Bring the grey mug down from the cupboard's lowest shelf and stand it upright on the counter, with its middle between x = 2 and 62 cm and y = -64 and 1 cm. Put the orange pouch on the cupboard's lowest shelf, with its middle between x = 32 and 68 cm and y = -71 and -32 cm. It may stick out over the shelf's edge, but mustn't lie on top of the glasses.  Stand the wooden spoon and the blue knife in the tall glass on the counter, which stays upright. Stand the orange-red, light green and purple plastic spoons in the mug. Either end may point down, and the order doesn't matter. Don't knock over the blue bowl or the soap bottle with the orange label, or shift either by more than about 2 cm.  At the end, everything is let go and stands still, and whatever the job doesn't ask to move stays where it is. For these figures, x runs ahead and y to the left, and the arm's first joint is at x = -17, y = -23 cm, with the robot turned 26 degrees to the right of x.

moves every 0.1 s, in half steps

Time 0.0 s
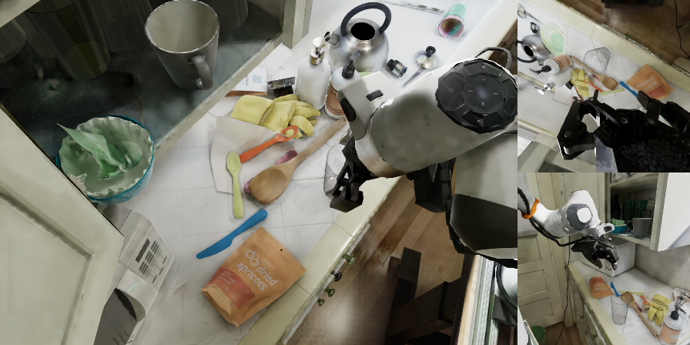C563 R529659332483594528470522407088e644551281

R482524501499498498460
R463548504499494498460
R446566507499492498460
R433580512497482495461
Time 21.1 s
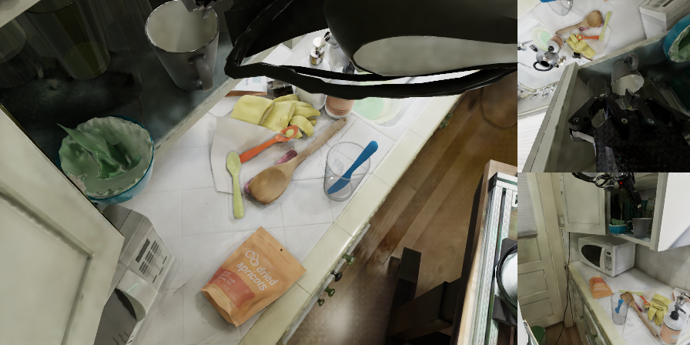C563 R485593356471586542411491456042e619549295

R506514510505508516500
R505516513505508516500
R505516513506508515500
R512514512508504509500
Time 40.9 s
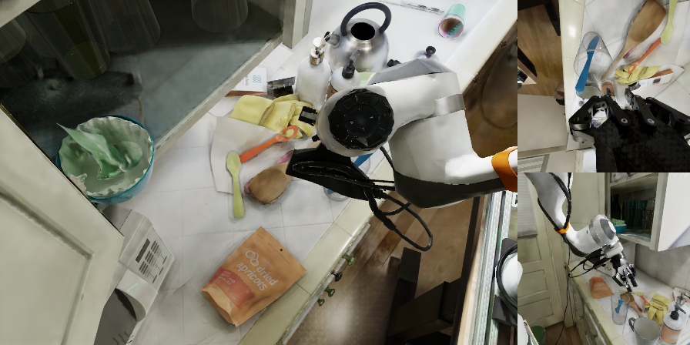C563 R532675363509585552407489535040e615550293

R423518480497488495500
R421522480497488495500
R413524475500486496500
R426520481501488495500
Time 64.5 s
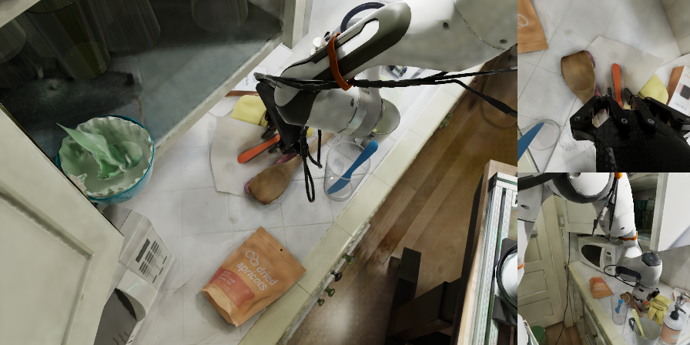C563 R503710376455589497459482589036e592570334

R490510503
R494508501
R496504500
hold
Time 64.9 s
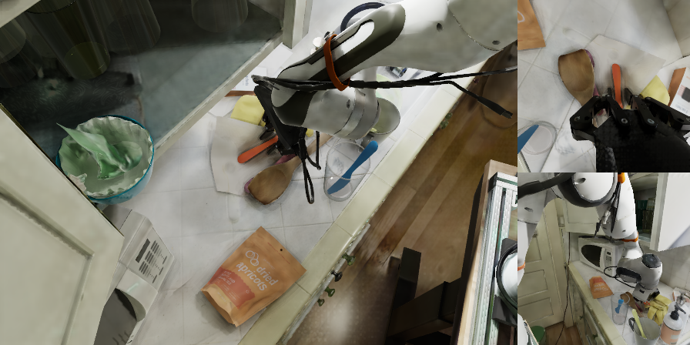C563 R502712376454589497457481588036e591572335

hold
R503496501
R503496501
R503498501
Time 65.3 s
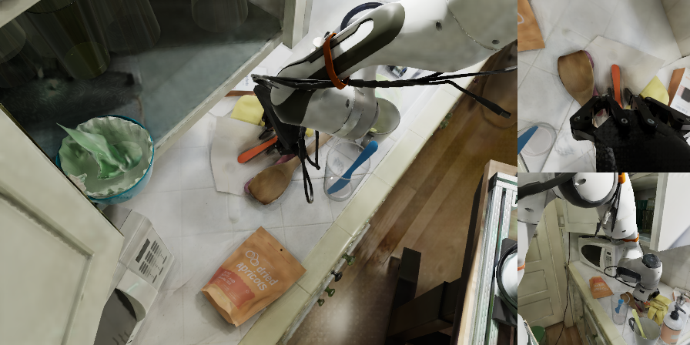C563 R502712376454589497458481589036e591572335

R504498500
hold
hold
R502498496
R502498496
R502498496
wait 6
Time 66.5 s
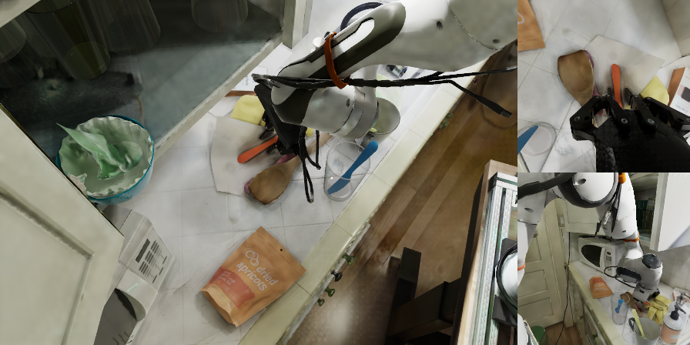C563 R502712376454589497458481589036e591572335

R502498499500500500464
R502498499500500500464
R500498500500500500466
R500498500500500500476
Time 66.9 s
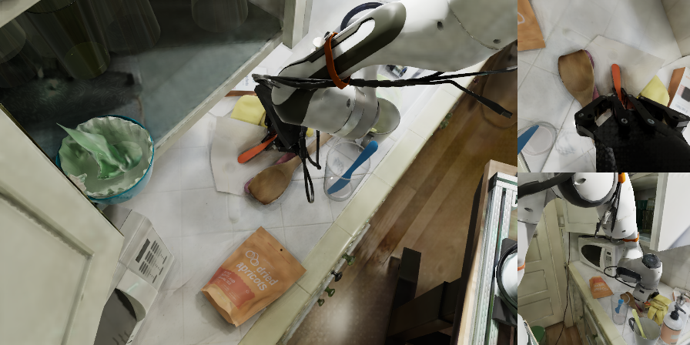C563 R502712376454589497458481589014e591572335

R500498500500500500485
R500500500500500500487
R500500500500500500487
R500500500500500500487
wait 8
R513470487501500497490
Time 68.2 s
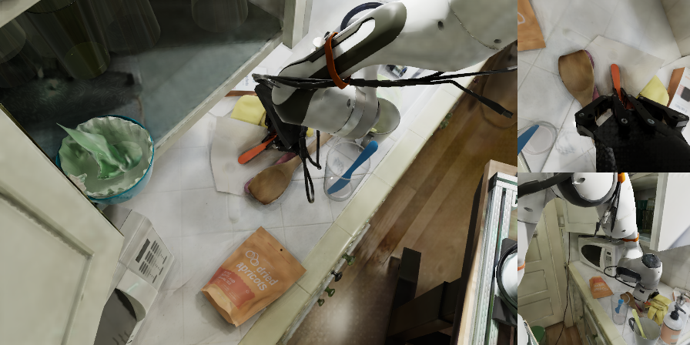C563 R502711376454589497458481589013e592571334

R527438475502498496490
R546406464507494484490
R563382453511492472490
R587384458519490461490
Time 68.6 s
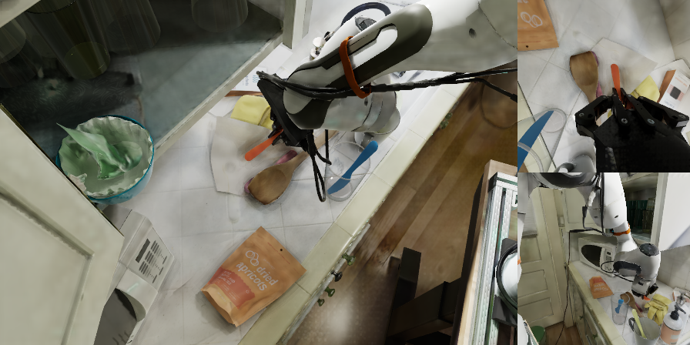C563 R507701374461592500452480585013e596563324

R605394461523492456490
R616418476522494459490
R619438493521498464490
R612450506519498470490
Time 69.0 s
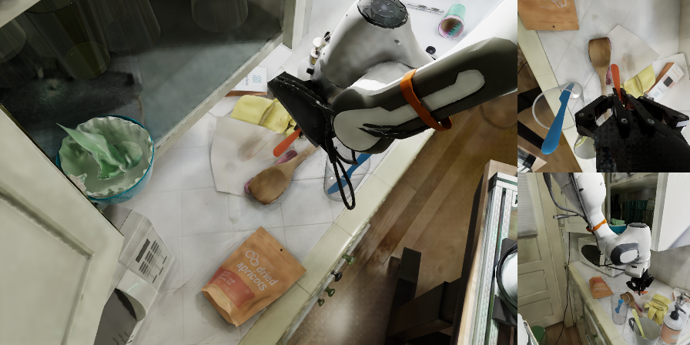C563 R522688371479597509444480580013e606554309

R582468509513500478490
R574466512512500481490
R573464517514500480490
R580456525517500478490
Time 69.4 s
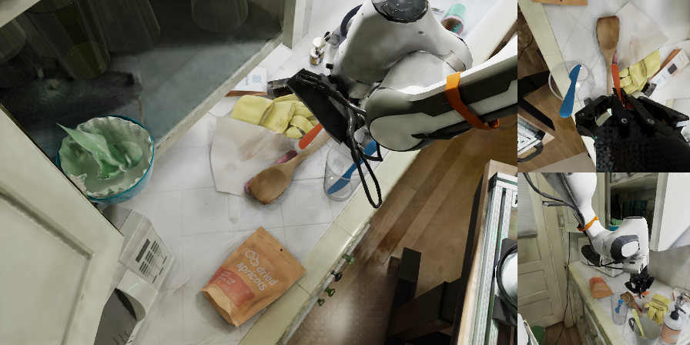C563 R533683373488598515440481578013e614551304

R564462522515500482490
R569460527515502482490
R574458531514502480490
R582454537516502479490
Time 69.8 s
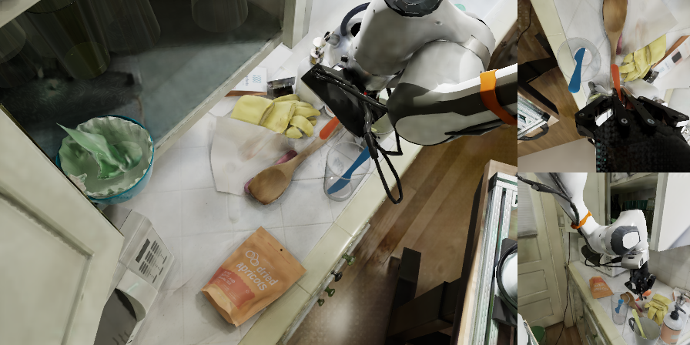C563 R543677376497598520438482576013e621549300

R566462533513502483490
R570462535515502482490
R575464537516502479490
R582464540516502476490
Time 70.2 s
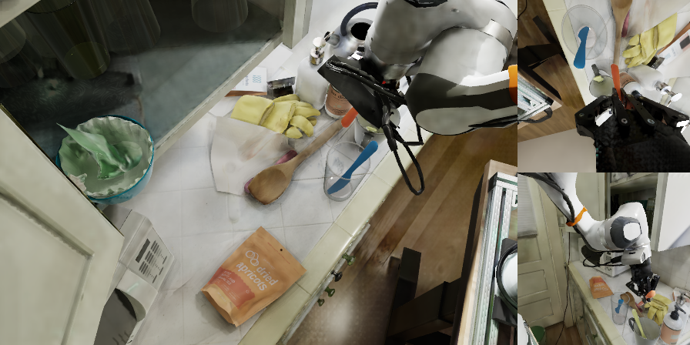C563 R553672380506597525436484575013e626549296

R569470534515502482490
R562474531516502479490
R556480527516502479490
R551484528515502477490
